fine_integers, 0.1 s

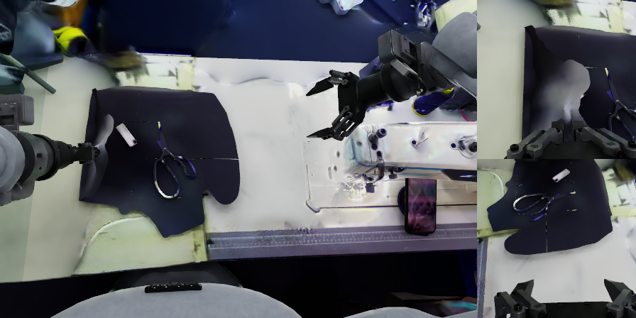R 410 -260 226, 5 49 -87, 100 -10 1, 90. L 370 162 115, 34 -26 -90, -3 -96 27, 10. Camera 125 -7 846, 30 -16 -94, -5 -99 16
41021,-25968,22597,-20351,-18460,-5439,8980,37009,16168,11505,28272,289,5051,1014

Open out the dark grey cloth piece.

39570,-22617,21101,-21566,-17511,-5283,8980,37047,19467,12150,28108,428,5236,0
